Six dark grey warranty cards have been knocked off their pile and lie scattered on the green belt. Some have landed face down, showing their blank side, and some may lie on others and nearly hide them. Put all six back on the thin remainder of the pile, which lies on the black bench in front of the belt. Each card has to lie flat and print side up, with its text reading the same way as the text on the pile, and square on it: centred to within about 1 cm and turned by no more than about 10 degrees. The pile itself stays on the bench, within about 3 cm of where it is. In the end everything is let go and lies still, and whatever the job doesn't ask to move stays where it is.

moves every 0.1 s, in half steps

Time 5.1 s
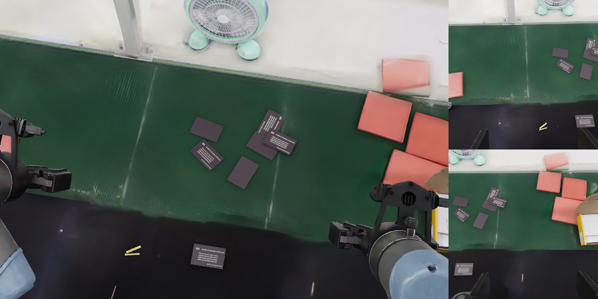C567 R562722310507588546599500485088 L425722334509589545598499482088

R491512511499498498472
R484526522496494498472
R462556547491488494472
R443582568487482492490
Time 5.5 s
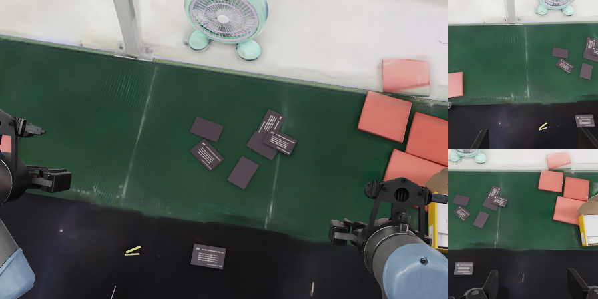C567 R560725312507589545599499487066 L425722334509589545598499482088

R425608591483474490487
R411628606482470488500
R402642618479466488500
R397650624479464488500
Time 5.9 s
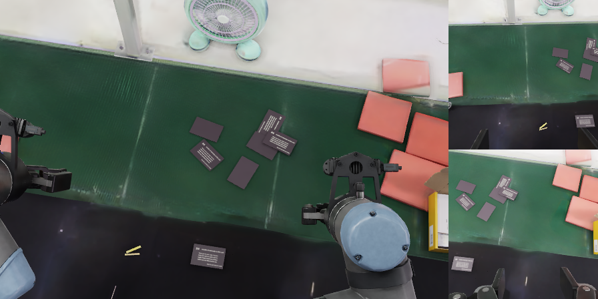C567 R550739324506592539600494499060 L425722334509589545598499482088

R393656629477464489500
R392658630477462489500
R389660630479462491500
R389660630477462492500
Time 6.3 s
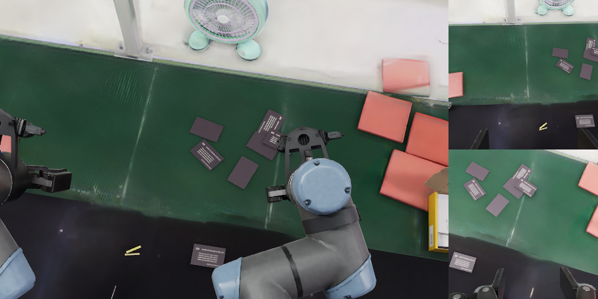C567 R538758340505595530598490515060 L425722334509589545598499482088

R390658631478460494500
R390656631478460494500
R390656631478460494500
R389658633478460494500
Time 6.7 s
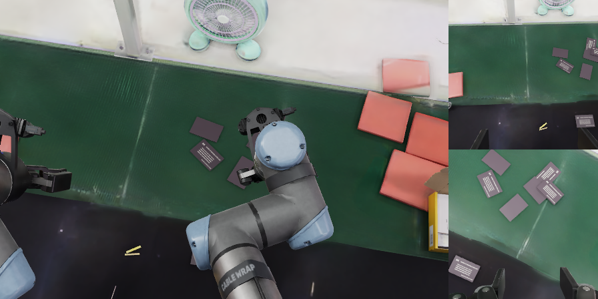C567 R525777356503598522594490532060 L425722334509589545598499482088

R389658633479460495500
R389658633478460496500
R390658634479460498500
R390658634479460498500
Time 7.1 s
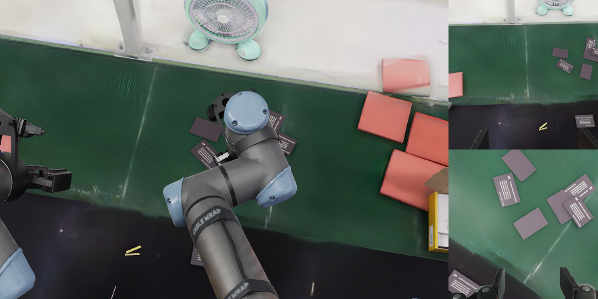C567 R512796372502599513587492548060 L425722334509589545598499482088

R390660631480460500500
R390660631478460501500
R401664616481464501500
R413668602483468500500
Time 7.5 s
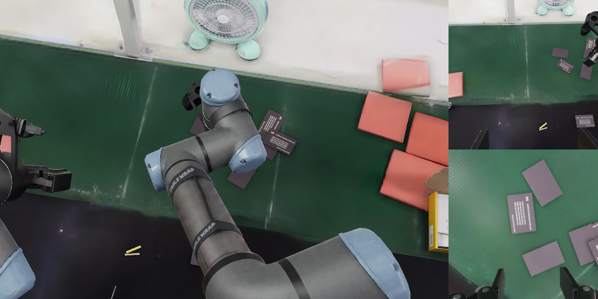C567 R499815387501600505578496562060 L425722334509589545598499482088

R435650577488476501500
R451630555491482501500
R469596535494490502500
R481566521496494501500
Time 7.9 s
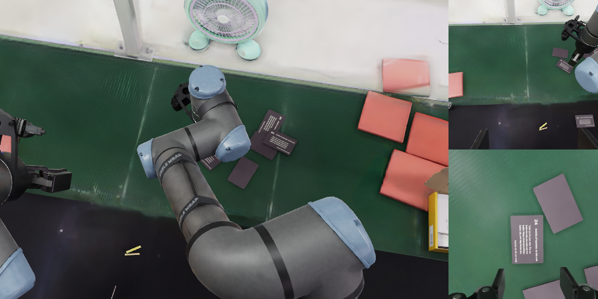C567 R493831395500600500573500568060 L425722334509589545598499482088

R489540513
R493522507
R495512504
R495506504
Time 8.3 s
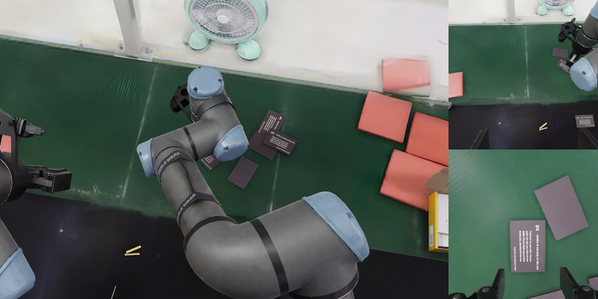C567 R492834396500600499572500569060 L425722334509589545598499482088

R497502502
hold
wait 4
R500512497
R502524496
